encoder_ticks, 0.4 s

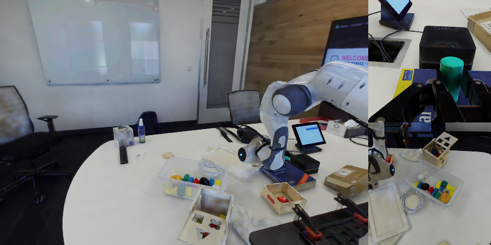R joints 15 70 -21 -91 -73 123 -26, 596 -258 88, 8 -95 -29, -100 -9 0, 28. Camera -149 614 669, 89 -29 -34, -30 -95 2
2213,2846,1813,1012,1214,3443,1750,28

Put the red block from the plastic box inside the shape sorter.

2213,2848,1815,1011,1215,3443,1749,57
